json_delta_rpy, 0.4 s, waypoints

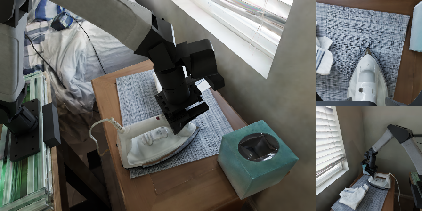R 363 -144 98, 19 1 -98, -3 -100 -2, 61. Camera 253 -466 551, 17 65 -74, 91 -38 -13

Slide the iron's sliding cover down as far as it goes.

{"arm": {"position": {"x": 54.1, "y": 0.5, "z": 3.5}, "rotation": {"roll": -0.5, "pitch": -0.1, "yaw": 0.1}, "grip": 0.81}}
